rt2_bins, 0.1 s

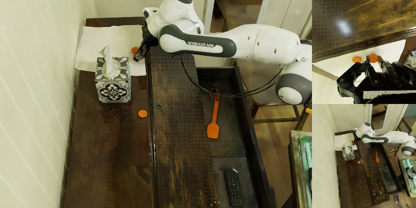R 805 -325 415, 48 -3 -88, 9 100 1, 31. Camera 579 642 1374, 10 -61 -79, -99 -15 0

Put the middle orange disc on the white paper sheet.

0 128 128 128 128 128 128 255
